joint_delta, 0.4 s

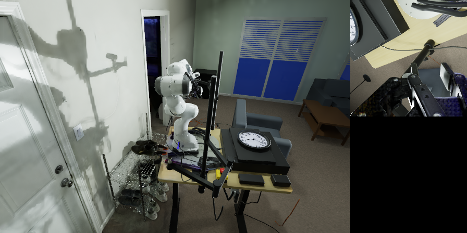R joints -99 -51 5 -157 -26 103 33, -136 -265 380, -50 6 -86, 73 -51 -46, 37. Camera -85 1192 1012, 9 -86 -50, -99 -11 1

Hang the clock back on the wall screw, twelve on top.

R325426452515512447436499
